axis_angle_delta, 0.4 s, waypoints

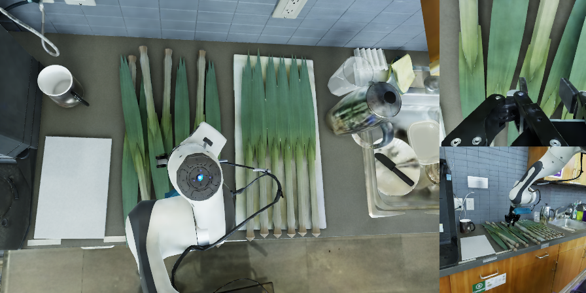R 605 107 210, 26 1 -97, 2 100 2, 41. Camera 489 141 998, 15 -16 -97, -16 -98 14

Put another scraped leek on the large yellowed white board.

position: 1.5 11.6 -0.6; rotation: -0.35 0.27 0.90 3.3; gripper: 4.1
